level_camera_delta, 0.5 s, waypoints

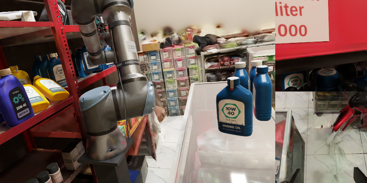R 741 -16 724, 17 89 43, 94 -2 -34, 87. L -333 -9 1307, -78 0 63, 63 2 78, 37. Camera 391, -5 28 96, 99 16 0

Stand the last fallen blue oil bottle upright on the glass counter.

L632480477501554499463
